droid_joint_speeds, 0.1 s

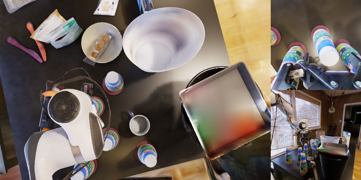R joints -2 8 13 -126 -4 134 115, 537 107 207, 0 0 -100, 98 -18 0, 84. Camera 519 -25 1153, 8 -3 -100, -2 -100 3

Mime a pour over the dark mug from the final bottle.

[0.11, 0.15, 0.00, 0.17, -0.37, -0.19, 0.36, 0.00]
